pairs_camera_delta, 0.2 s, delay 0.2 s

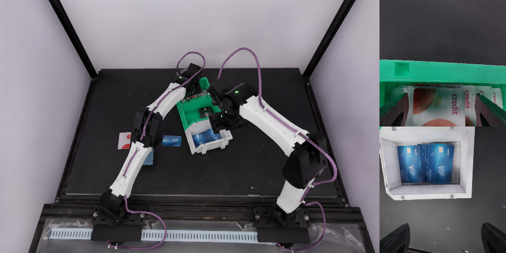R 130 3 904, -2 35 94, 96 -25 11, 64. L -1 -178 1185, 4 -8 100, 94 -34 -6, 59. Camera 970, -2 -51 -86

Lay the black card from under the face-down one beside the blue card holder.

R: position x=+0 y=+0 z=+0 rotation rx=+0.1 ry=+0.0 rz=+0.1 grip=+1 | L: position x=-33 y=-19 z=-53 rotation rx=+1.3 ry=-6.5 rz=+3.5 grip=+10
